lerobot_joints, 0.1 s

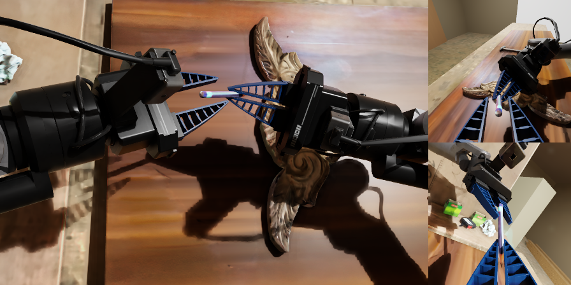R joints -16 -19 23 -91 65 -51 -39, 352 100 193, 20 98 9, 80 -22 56, 7. L joints 2 55 -1 -114 -57 -54 -17, 340 136 227, 34 -91 -26, -94 -35 2, 30. Camera 153 202 719, 24 -13 -96, -3 -99 12
{"right_j1.pos": -15.7, "right_j2.pos": -18.9, "right_j3.pos": 23.2, "right_j4.pos": -90.6, "right_j5.pos": 64.5, "right_j6.pos": -50.9, "right_j7.pos": -39.4, "right_grip.pos": 7, "left_j1.pos": 1.5, "left_j2.pos": 55.4, "left_j3.pos": -0.7, "left_j4.pos": -114.3, "left_j5.pos": -57.2, "left_j6.pos": -53.7, "left_j7.pos": -17.0, "left_grip.pos": 29}

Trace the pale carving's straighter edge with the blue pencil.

{"right_j1.pos": -15.7, "right_j2.pos": -18.9, "right_j3.pos": 23.2, "right_j4.pos": -90.6, "right_j5.pos": 64.5, "right_j6.pos": -50.9, "right_j7.pos": -39.4, "right_grip.pos": 0, "left_j1.pos": 1.3, "left_j2.pos": 55.1, "left_j3.pos": -1.7, "left_j4.pos": -114.6, "left_j5.pos": -58.0, "left_j6.pos": -52.9, "left_j7.pos": -17.3, "left_grip.pos": 26}
